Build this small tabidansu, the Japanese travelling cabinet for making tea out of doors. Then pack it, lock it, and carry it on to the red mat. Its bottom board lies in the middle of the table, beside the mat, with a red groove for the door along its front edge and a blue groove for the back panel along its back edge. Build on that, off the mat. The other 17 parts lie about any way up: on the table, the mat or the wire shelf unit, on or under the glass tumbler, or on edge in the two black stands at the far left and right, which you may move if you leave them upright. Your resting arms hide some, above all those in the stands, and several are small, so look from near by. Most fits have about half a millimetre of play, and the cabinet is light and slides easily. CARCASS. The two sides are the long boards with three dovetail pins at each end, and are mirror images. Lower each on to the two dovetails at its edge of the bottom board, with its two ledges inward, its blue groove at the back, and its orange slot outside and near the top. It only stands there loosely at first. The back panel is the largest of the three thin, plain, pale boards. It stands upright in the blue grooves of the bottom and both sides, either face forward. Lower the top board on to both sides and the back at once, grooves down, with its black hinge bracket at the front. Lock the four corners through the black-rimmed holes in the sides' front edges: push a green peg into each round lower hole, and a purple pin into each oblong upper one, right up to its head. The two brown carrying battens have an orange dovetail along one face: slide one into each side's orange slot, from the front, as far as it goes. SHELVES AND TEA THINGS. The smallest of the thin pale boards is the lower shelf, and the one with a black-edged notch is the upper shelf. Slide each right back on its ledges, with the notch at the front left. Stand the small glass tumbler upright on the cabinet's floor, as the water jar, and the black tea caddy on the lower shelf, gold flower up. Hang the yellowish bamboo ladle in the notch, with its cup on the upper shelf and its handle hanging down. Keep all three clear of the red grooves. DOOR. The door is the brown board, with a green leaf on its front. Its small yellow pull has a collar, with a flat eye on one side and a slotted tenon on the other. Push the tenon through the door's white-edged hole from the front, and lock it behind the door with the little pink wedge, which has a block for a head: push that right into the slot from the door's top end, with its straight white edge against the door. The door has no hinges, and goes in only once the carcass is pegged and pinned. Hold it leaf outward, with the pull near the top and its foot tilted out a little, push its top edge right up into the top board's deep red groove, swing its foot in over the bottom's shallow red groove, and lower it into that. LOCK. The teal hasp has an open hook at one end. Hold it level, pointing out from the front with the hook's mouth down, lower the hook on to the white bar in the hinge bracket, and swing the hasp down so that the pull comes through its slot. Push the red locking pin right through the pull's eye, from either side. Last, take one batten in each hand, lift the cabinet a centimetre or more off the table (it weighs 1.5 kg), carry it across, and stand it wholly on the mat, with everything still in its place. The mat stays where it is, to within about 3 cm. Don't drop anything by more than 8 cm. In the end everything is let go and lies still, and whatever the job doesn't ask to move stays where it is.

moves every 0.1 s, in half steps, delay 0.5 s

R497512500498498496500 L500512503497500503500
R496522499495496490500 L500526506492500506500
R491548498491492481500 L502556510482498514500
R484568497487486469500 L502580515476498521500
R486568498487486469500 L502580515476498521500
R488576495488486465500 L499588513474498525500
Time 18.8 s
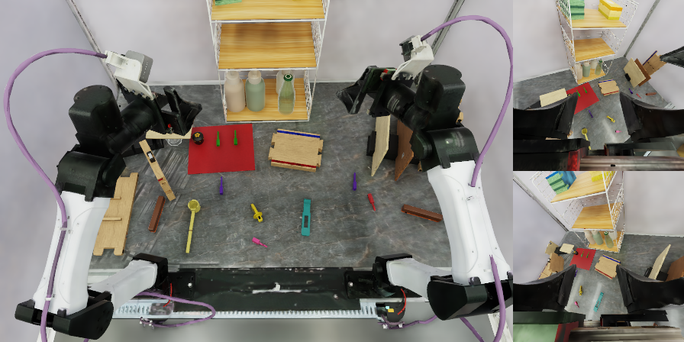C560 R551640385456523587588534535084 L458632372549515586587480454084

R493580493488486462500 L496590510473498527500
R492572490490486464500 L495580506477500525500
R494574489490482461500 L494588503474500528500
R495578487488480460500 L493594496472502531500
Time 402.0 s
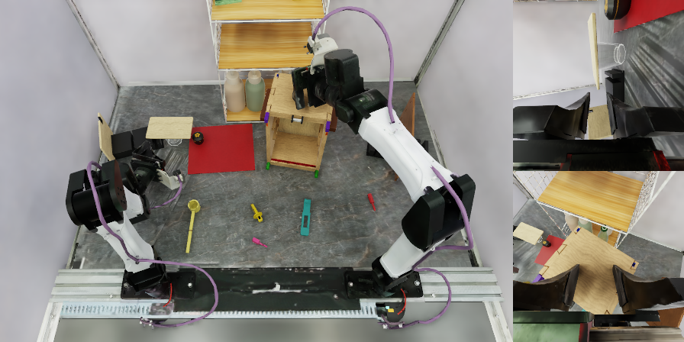C560 R528666411466546582592500538070 L412717400528518594495598482032

R501526493490500496500 L506502514
R501526493490500496500 L508504526503500500500
R501526493490498496500 L514508535
R501526493490500496500 L517510537
R501526493490500496500 L515500538
R501526493490500496500 L510494536507498498500
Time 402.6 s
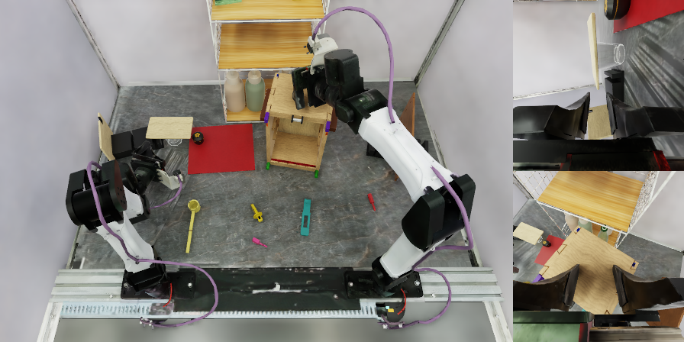C560 R528666411466546582592500538070 L411717400528518594495598482032

R501526493490498496500 L507494534507498498500
R501526493490498496500 L507496531507498498500
R501526493490500496500 L509496529
R501526493490500496500 L508494526
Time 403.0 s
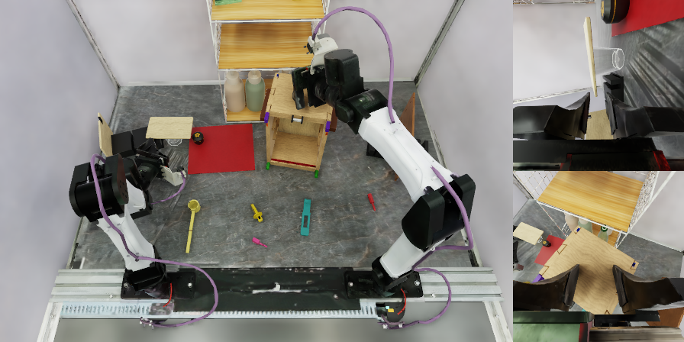C560 R528666411466546582592500538070 L414720406529520594495598481032

R501526493490500496500 L507492522
R501526493490500496500 L505488515
R501526493490498496500 L503482508
R501524493490500496500 L504478504
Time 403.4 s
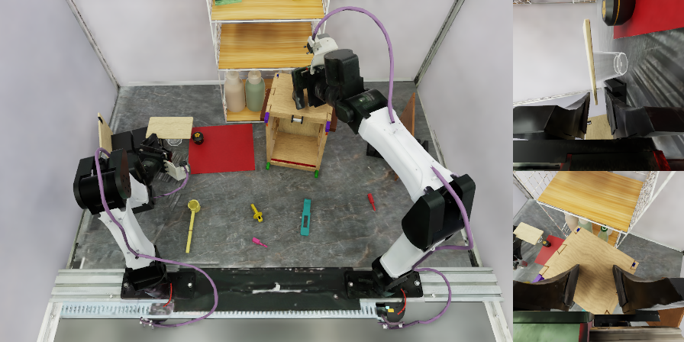C560 R528666411466546582592500538070 L415721410529519594495598482032

R501526493490500496500 L503472503
R501526493490498496500 L504468501
R501526493490498496500 L504462504
R501526493490498496500 L504468504504500498468
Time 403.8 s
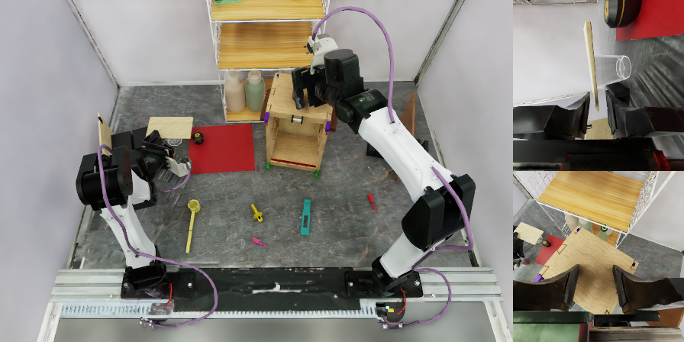C560 R528666411466546582592500538070 L416720413529518594494598483032

R501526493490500496500 L504478504503500497468
R501526493490500496500 L504484501501500499480
R501526493490500496500 L506494497498500496494
R501526493490498496500 L506494497498500496494
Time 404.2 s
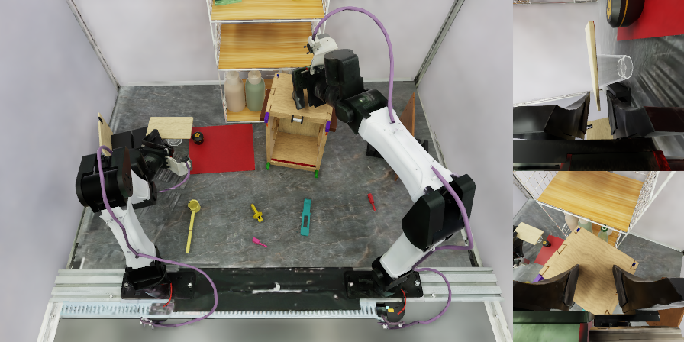C560 R528666411466546582592500538070 L416718413529518594494598483032

R501526493490498496500 L504494498500500497494
R501524493490498496500 L504494498
R501526493490500496500 L504494498
R501526493490498496500 L504494498
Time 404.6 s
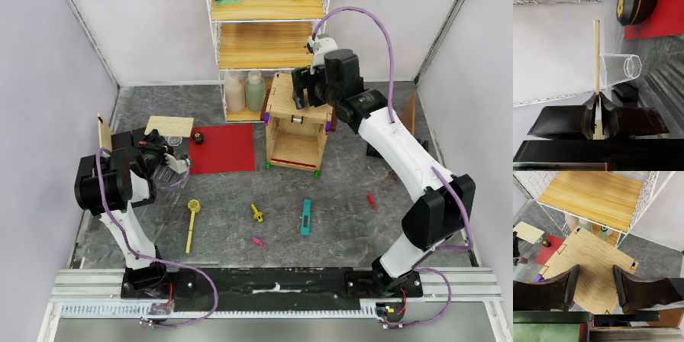C560 R528666411466546582592500538070 L416716413529517594494599484006

R501526493490500496500 L501496499
R501526493490498496500 L501496499
R501526493490500496500 L499496499
R501526493490498496500 L499496499
